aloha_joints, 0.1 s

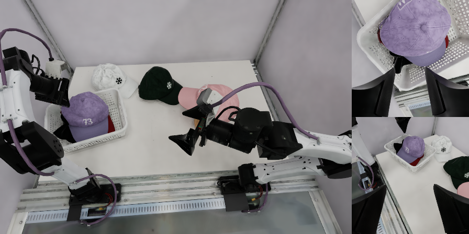R joints 84 43 58 -20 24 2, 94 -38 368, 49 87 -9, 87 -49 0, 87. L joints 23 91 97 -74 16 39, 310 414 237, 45 -13 -89, -32 -95 -2, 52. Camera -190 -9 841, 55 -3 -84, -7 -100 0
[0.398, 1.587, 1.689, -1.295, 0.283, 0.683, 0.60, 1.470, 0.746, 1.004, -0.357, 0.418, 0.040, 1.00]

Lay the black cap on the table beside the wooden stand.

[0.502, 1.658, 1.643, -1.345, 0.317, 0.986, 0.61, 1.470, 0.746, 1.004, -0.357, 0.418, 0.040, 1.00]
